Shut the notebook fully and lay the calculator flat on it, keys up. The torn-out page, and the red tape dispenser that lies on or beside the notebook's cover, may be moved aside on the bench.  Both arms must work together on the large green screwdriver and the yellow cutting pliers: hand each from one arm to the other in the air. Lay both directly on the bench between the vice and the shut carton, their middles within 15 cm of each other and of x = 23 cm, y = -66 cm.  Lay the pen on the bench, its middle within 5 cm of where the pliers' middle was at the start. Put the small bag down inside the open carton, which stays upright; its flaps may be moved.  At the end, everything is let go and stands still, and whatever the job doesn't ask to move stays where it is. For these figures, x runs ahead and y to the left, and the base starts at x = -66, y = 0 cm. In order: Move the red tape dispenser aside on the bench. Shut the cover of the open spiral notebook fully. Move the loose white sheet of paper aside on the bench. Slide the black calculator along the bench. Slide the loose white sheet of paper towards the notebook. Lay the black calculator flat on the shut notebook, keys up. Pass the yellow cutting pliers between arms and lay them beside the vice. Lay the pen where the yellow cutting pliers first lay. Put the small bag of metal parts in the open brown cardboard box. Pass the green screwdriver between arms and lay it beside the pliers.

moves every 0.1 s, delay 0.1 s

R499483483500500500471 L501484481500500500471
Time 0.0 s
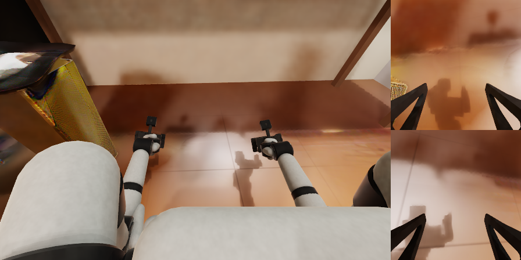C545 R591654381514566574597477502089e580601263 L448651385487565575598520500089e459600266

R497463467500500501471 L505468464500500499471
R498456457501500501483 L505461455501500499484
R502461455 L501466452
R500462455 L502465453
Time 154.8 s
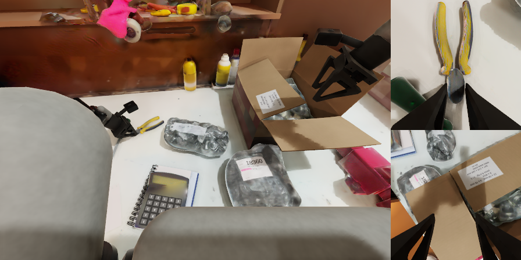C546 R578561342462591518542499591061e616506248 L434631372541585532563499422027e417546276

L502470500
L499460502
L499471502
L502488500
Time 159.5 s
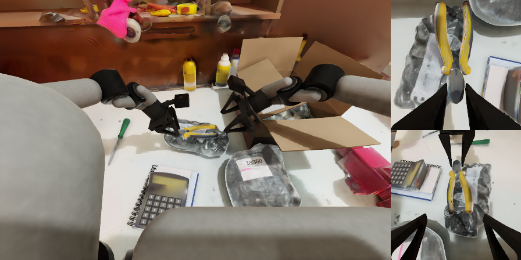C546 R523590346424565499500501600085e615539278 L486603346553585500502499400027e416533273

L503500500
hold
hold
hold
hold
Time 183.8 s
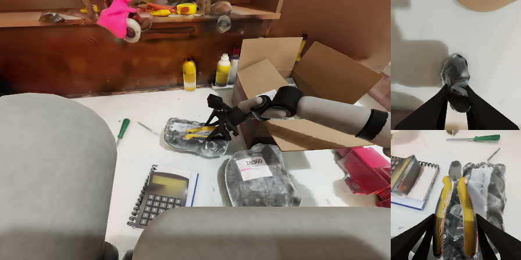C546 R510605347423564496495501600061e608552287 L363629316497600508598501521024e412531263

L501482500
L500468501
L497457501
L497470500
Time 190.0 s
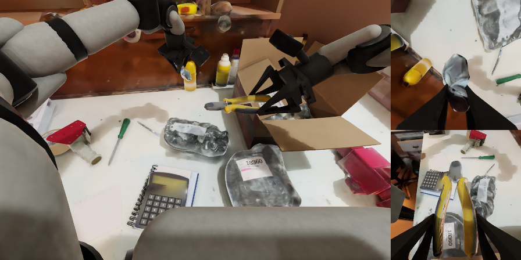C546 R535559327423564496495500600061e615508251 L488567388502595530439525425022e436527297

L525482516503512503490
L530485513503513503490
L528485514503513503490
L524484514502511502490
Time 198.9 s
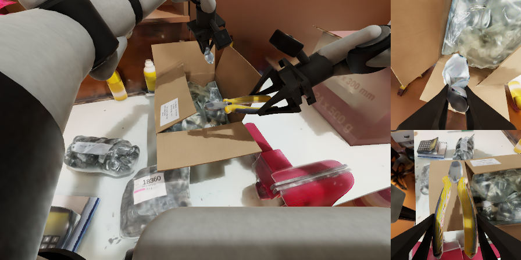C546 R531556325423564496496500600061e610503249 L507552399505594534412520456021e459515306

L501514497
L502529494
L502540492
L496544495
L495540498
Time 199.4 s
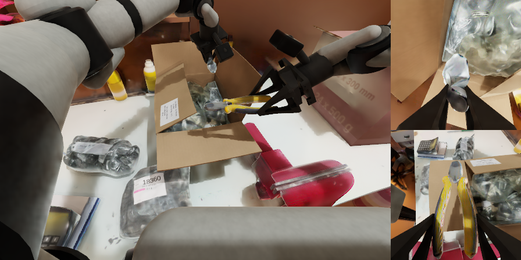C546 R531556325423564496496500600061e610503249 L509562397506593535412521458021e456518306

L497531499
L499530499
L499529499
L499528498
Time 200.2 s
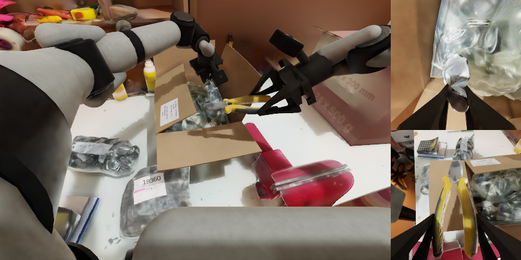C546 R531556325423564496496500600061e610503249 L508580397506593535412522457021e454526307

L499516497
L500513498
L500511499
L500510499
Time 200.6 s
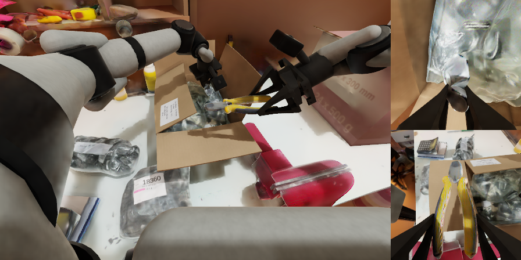C546 R531556325423564496496500600061e610503249 L508585397505594535412521457021e454528307

L499511499
L500510498
L500508498
L500506498
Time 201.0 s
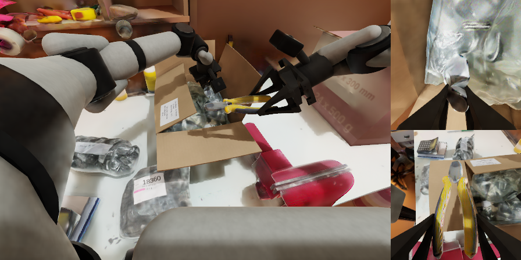C546 R531556325423564496496500600061e610503249 L507587397505593535412521457021e453528307

L501504499
L501503499
L501503499
L500503499
L500503499
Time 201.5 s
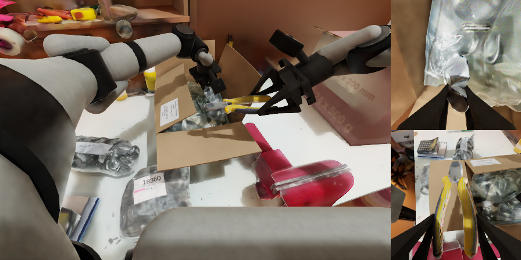C546 R531556325423564496496500600061e610503249 L508587397505594535412521457021e454529307

hold
hold
hold
L500503499
L500506499
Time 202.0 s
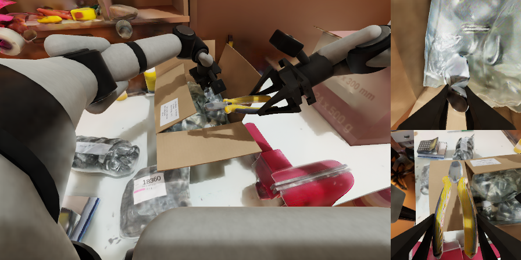C546 R531556325423564496496500600061e610503249 L508588397505594535412521457021e454529307

L500505500
L500505500
L501505500
L500504500
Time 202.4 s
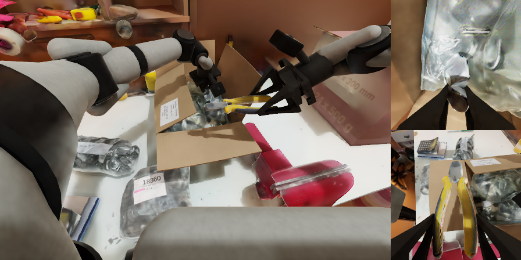C546 R531556325423564496496500600061e610503249 L507591397505594535412521457021e454530307

L500505500
L500506500
L500505499
L499506499
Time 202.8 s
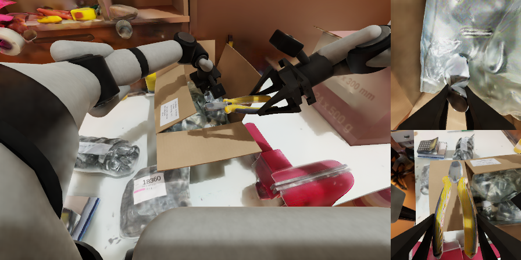C546 R531556325423564496496500600061e610503249 L508592397505594535412521457020e454531307

L498507500
L498506500
L498507500
L497508500
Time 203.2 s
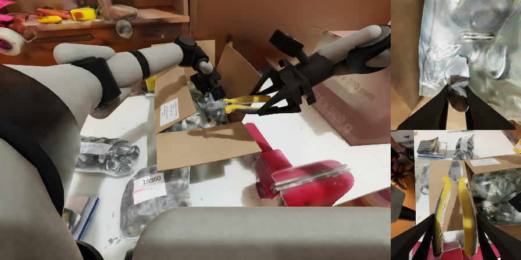C546 R531556325423564496496500600061e610503249 L508594397506593535412521457020e454532307

L500500500
L500500500500500500490
hold
hold
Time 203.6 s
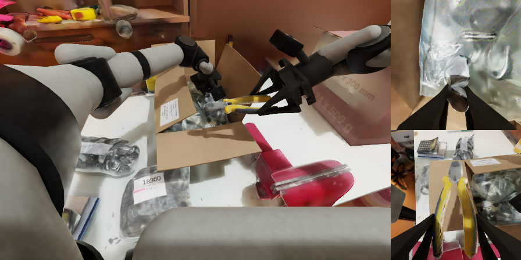C546 R531556325423564496496500600061e610503249 L508594397506593536412522457020e454532307

L499501499500500500537
L499501499500500500537
L499501499500500500530
L500500499500500500510
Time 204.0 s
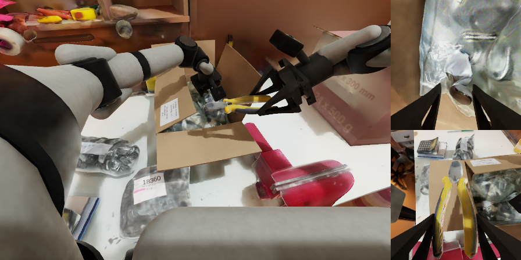C546 R531556325423564496496500600061e610503249 L509594397506593536412522457050e454532307

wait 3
L500493500
L500486500
L500469500
L499454501
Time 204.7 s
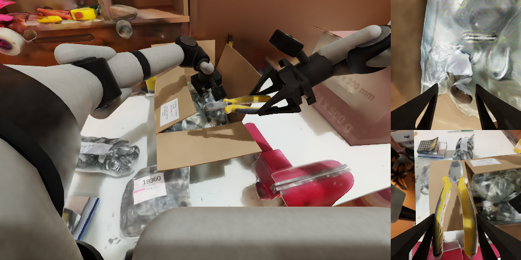C546 R531556325423564496496500600061e610503249 L509593397506593535412521457055e454531307

L500463503
L500481503
L500496499
L500499498
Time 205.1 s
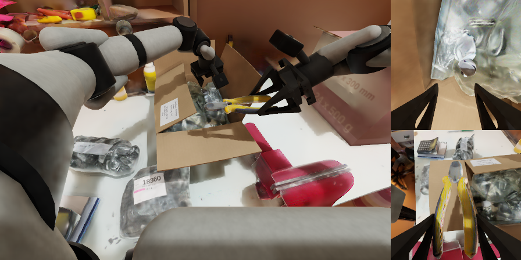C546 R531556325423564496496500600061e610503249 L509582398506593537412523458055e454527307

L500498499
L500498499
L500498500
L500498500
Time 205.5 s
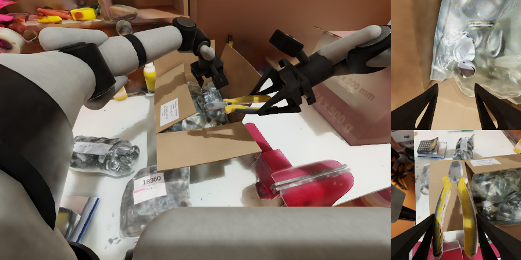C546 R531556325423564496496500600061e610503249 L509582398506593536412522457055e454527307

L500498501
L500498501
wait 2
R512493493500504498490 L500484500500500500485
R523488485499508496490 L500470500500500500485
R530483480499510496490 L501459502501500500492
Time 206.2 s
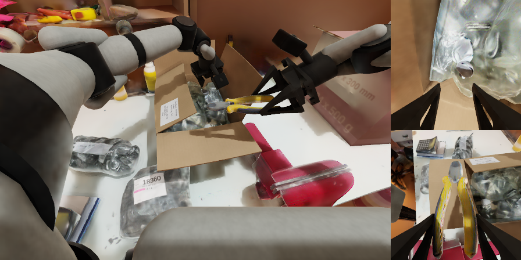C546 R534555324424565499499501600061e610502245 L509581397506594535412521457044e454526307

R520487485499506497490 L499468503
R522489489499507497490 L493477499501497499507
R528489490499509497490 L487480495500495499507
R535487490499511496490 L481476495501494499500
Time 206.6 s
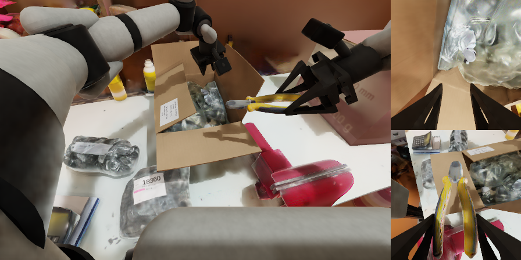C546 R544550319428569506510501599061e608500231 L509569396506593535413523456043e453521305

R525491493499509497490 L486482498501496499500
R524494499499508498490 L481493494501493499500
R529495503499508498490 L473500489501489498500
R537495506499510497490 L466501487501488498500
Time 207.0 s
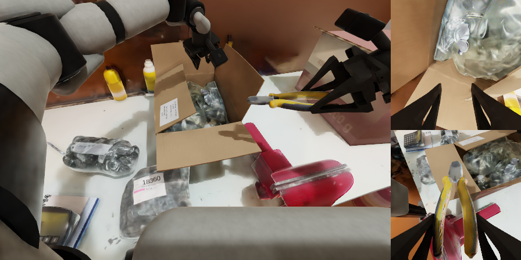C546 R555547317431572514522503597061e606500222 L502563394505593537418525449045e447517302

R531494507501509497490 L473497494501491498500
R528498510501508497490 L476496494502491497500
R530502514500508497490 L475498490502490497500
R537504519500511497490 L472499487502489497500
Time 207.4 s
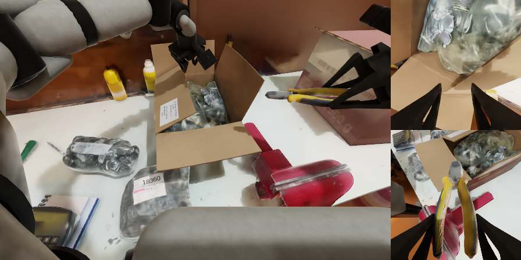C546 R566546320435573521533502594061e605500219 L491563389502593538426527438045e438515295

R526504514500508498490 L474497494502491498500
R521510514501507498490 L474497493502491498500
R523516518501509498490 L473498489502490497500
R528522520501511498490 L471499486502489496500
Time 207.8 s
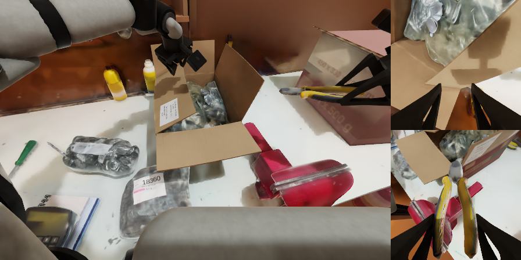C546 R576549325440574529544501590061e606499222 L481563385499592539436530429045e431512289

R519517513500508499490 L474498493502491498500
R513519512501507500490 L474497493502491498500
R514523516502510500490 L474498490502490497500e485498481
R517530518502512501490 L471498487503489496500e484497478
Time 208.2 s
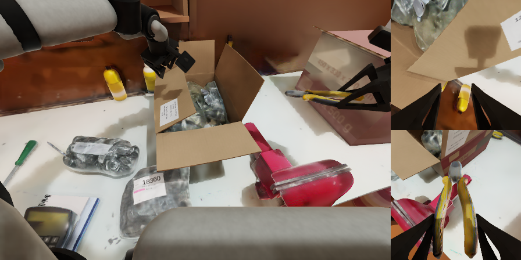C546 R584557331445575537556499583061e607500225 L471563381497592540447533422045e426510282

R511523511501508502490 L473500492502491497500
R507521512501507502490 L475498493503491497500
R508524516502508501490 L475499491503490496500
R509532516502509501490 L473501488503490496500
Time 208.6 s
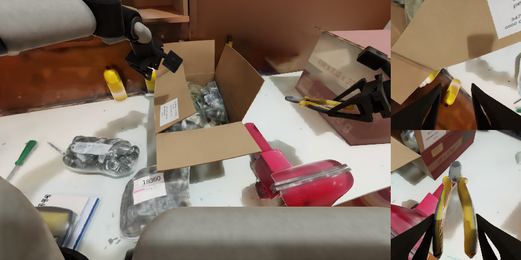C546 R589567337449573546566499575061e608501230 L461563376496591542460537416045e421509274

R506526509500507502490 L476499492503491498500
R506524510501507501490 L476499492503491497500
R508524516503508501490 L476498490503491496500
R508532516502509502490 L471499488504489496500
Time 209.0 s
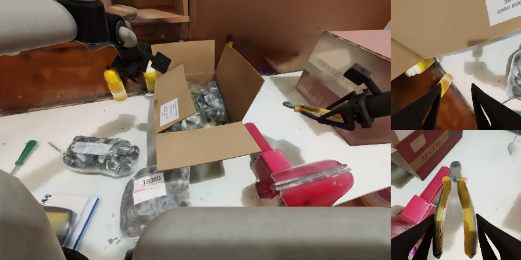C546 R592578342453571553574498568061e610503236 L452563372495590544472541413045e419508268

R506528509500507501490 L474499492503491498500
R505525510501507501490 L476499491503492497500
R507525516503508501490 L474498490503490496500
R509532516502509501490 L469500487503488496500
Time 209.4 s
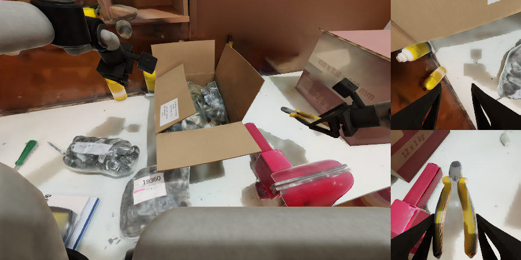C546 R594589346458569559581498559061e612507243 L442563368493588546485545412045e417506261

R505526509500506501490 L475499491503491498500
R504525509501506502490 L477499491503492498500
R507526515503508502490 L474499489503491496500
R510532517502510501490 L469500487504489496500
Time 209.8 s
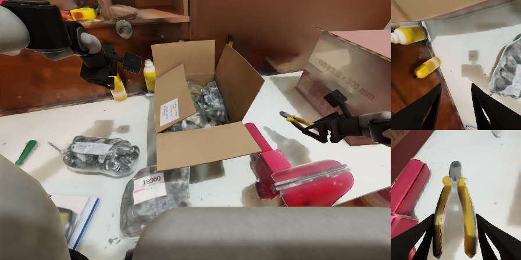C546 R597600351463567564586499551061e614512251 L432563364491587548499548412045e416505254

R504524511501507501490 L474499491503491498500
R502522512502506501490 L474500490502491497500
R506523516504507501490 L471500488503489496500
R509529516503508501490 L464500486504487496500
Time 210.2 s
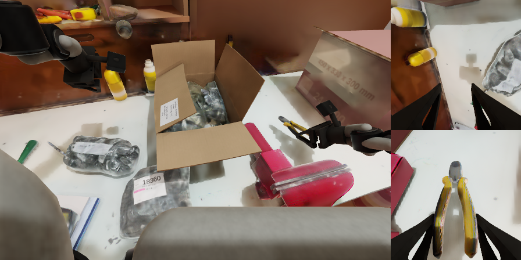C546 R600612355469566569591499541061e615520258 L422562360490586550513551415045e415503248

R502530507500505501490 L461500484504486497500
R499524505 L462500485504486496500
R500517506 L463501485503487496500
R502510506 L462502485503486497500
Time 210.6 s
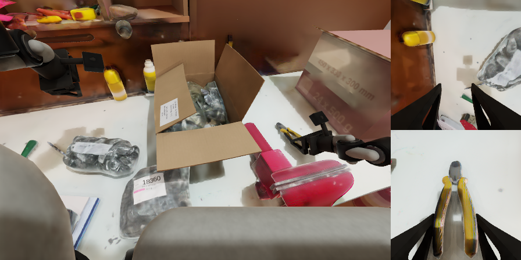C546 R601624357473566570593501536061e615527264 L409562354486585552530553421045e416502242

R501505503 L463503485503486496500
R501501504 L466504486503487496500
R501500503502499499522 L464506485504487497500
R502499503502500499522 L465509485504487496500
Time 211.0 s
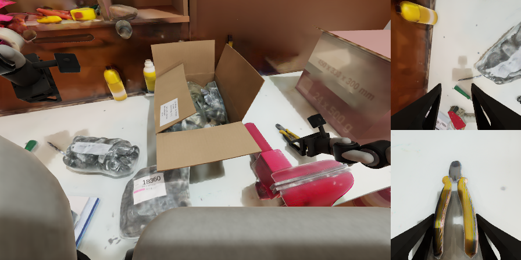C546 R601627358473565571593501536061e614530266 L396563348482583552547554430045e416501238

R502498502501500499520 L467510486503487496500
R502500501 L467511487503487496500
L468513486505488496500
L469514486504489496500
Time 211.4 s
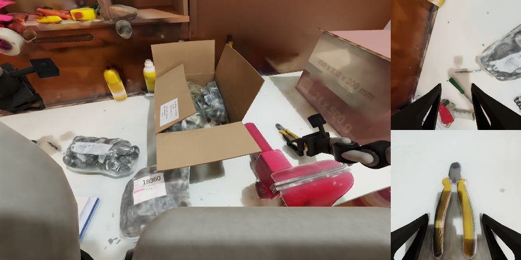C546 R601626358473564571593500536081e614530266 L384567343479582553562553442045e416502236

L469516485504488496500
L470517488506488496500
L472519487505488496500
L471521486504488496500
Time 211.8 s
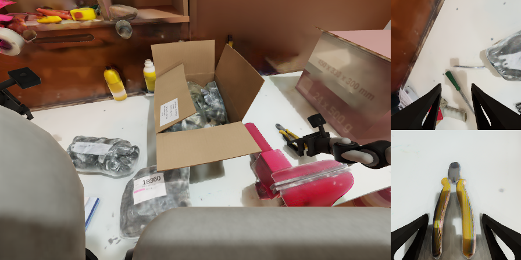C546 R601626358473564572593500536081e614530266 L373574338476580555574552457045e416502236

L472521488505489495500
L473524487504489495500
L474525487504488496500
L475526490505489496500
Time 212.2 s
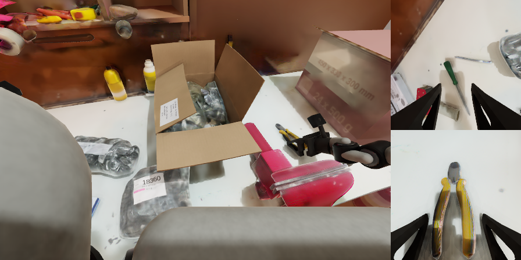C546 R601626358473564572593499536081e614530266 L361582333473578556583548473045e415504239

L476527490504489496500
L475527487504489495500
L476526489505489495500
L477525488503490496500
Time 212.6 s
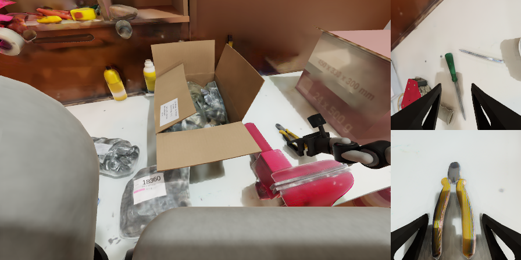C546 R601626358473564572593499536081e614530266 L351591329471576558590543490045e413508243

L486518492501493498500
L489514495502495498500
L488512496503495498500
L487513493501494499500
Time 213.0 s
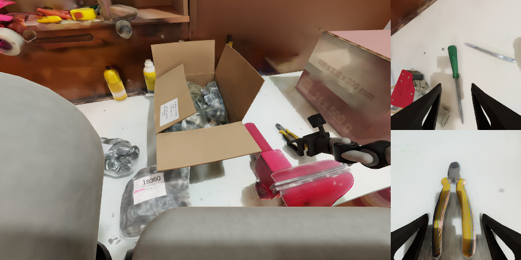C546 R601626358473564572593499536081e614530266 L346598326469575558592539500045e412511247

L491510495501495499500
L493508498502497499500
L492506498501497500500
L493506497501497500500
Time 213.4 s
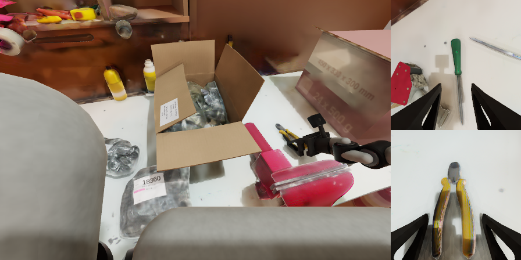C546 R601626358473564572593499536081e614530266 L342602324467575558593536506045e411514249

L495505499501497499500
L494505499501497499500
L494504499
L497501501
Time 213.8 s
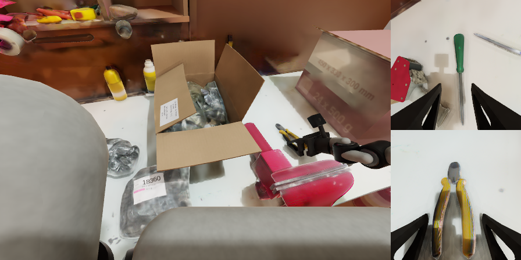C546 R601626358473564572593499536081e614530266 L340604322466575557593535510045e411515251

L499499502
L500498503
L500499503
L500498503
L500498503
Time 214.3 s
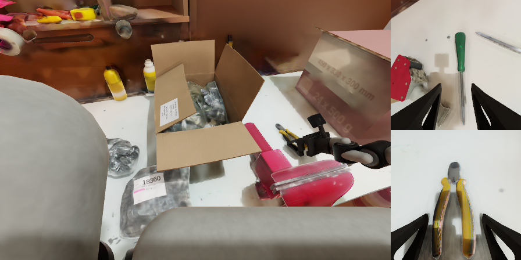C546 R601626358473564572593499536081e614530266 L339605322466575557593535510045e411516251

hold
hold
hold
hold
R500487500 L496512507501499496487
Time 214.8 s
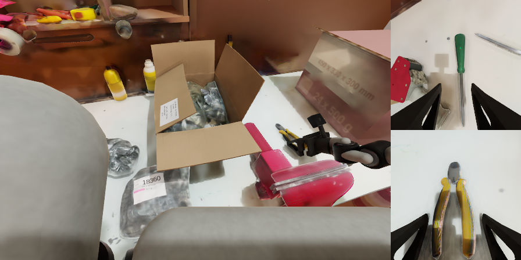C546 R601626358473564572593499536081e614530266 L339605323466574557593535510045e410517252

R500475500 L493525515501499492487
R500467501 L496533518500501490493
R500464500 L500536518500501490500
R499465497 L498534516500501491500
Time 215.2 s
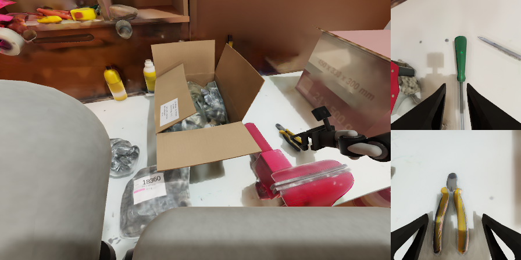C546 R602617360474564572593498535081e615525263 L336612329472576559596526512031e410525259

R498470496 L498528511499501493500
R498468498 L500524508498501496500
R497466496 L501519507
R497468497 L501515506
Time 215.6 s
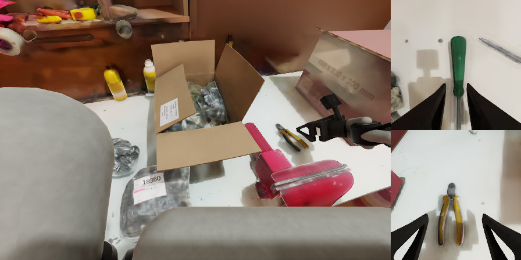C546 R602605359475565572594498535081e614518258 L334621334477577560597519512031e410536267

R498481498 L502512503
R496495498 L502510501
R495501497 L501506500499501500469
R494501497 L501503499499501500469
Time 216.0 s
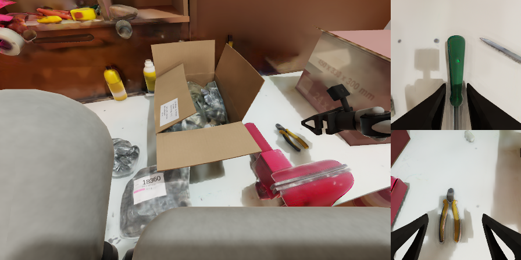C546 R603598359475564573594497535081e614514255 L334625336478577560597519512026e412541271

R494501497 L501501498499501500480
R494501498 L501501498499501500481
R497500498 L501501498499501500481
R498500499 L502491498
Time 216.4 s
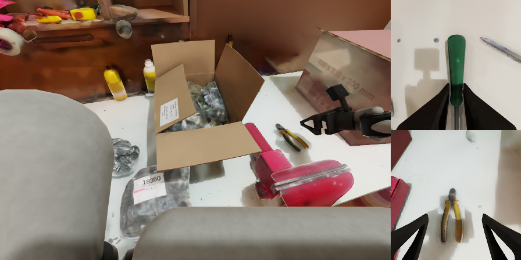C546 R602598359474564572594498535081e614514255 L334625336478577560597519512021e412541271

L502483497
L501484499
L497480498
L501482496
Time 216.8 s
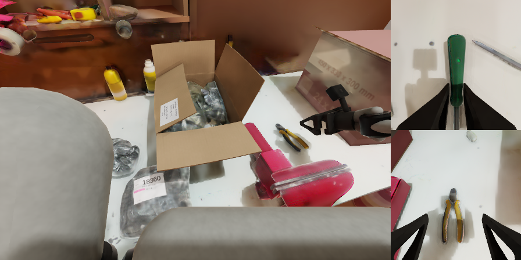C546 R602598359474564572594499535081e614514255 L336622336481578559598517510021e411537268

L502483497
L499483498
L499486497
L500488497
